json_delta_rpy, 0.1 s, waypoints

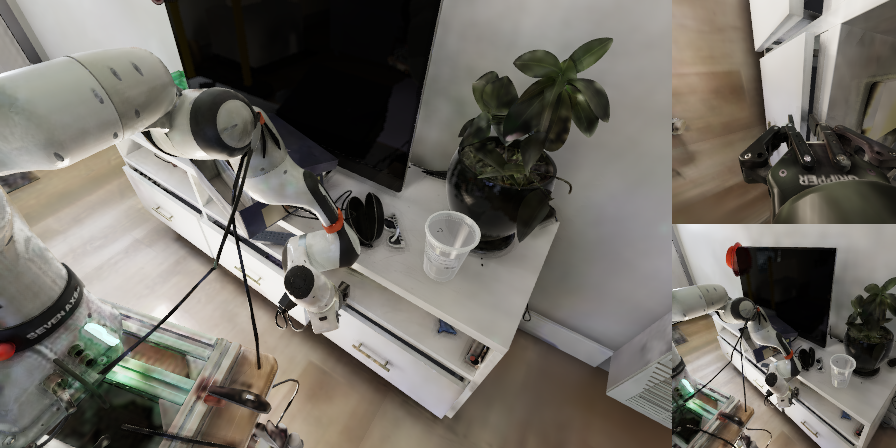R 397 -323 276, 41 -14 -90, 85 -29 43, 32. Camera -113 -480 1203, 65 22 -72, 32 -95 0

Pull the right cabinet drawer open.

{"arm": {"position": {"x": 2.6, "y": -3.4, "z": -13.2}, "rotation": {"roll": 0.1, "pitch": 0.5, "yaw": 0.3}, "grip": 0.37}}
